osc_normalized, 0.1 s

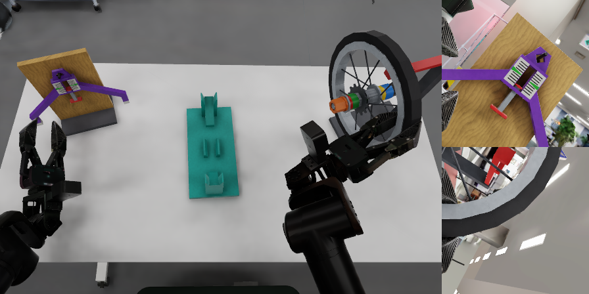R 491 -359 288, 48 -82 31, -81 -29 51, 35. L 560 451 115, 98 13 16, 20 -59 -78, 41. Camera 154 26 861, 43 -2 -90, 1 -100 3

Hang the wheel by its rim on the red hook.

[0.022, -0.059, -0.012, 0.000, 0.000, 0.000, 1.00, 0.000, 0.000, 0.000, 0.000, 0.000, 0.000, 0.10]
